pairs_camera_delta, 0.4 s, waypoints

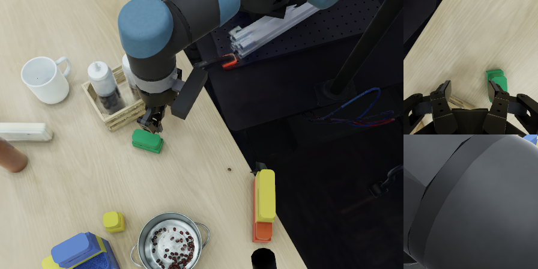R -79 -42 760, 0 39 92, -44 83 -35, 55. Camera 754, 0 -39 -92

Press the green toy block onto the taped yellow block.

position x=-44 y=+36 z=-17 rotation rx=+0.0 ry=-2.9 rz=-6.8
